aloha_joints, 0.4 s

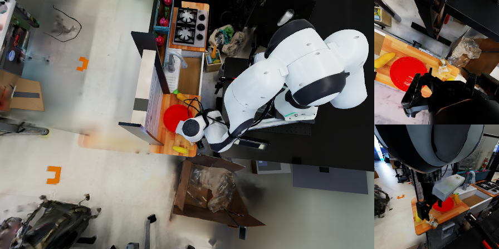R joints 23 39 3 -123 -5 154 1, 450 231 107, -13 -4 -99, -48 88 3, 87. Camera 507 392 1144, 1 -21 -98, -99 -13 2
[0.403, 0.679, 0.050, -2.146, -0.089, 2.684, 0.021, 1.00]

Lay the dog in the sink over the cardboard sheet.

[0.426, 0.703, 0.030, -2.107, -0.113, 2.669, 0.052, 1.00]
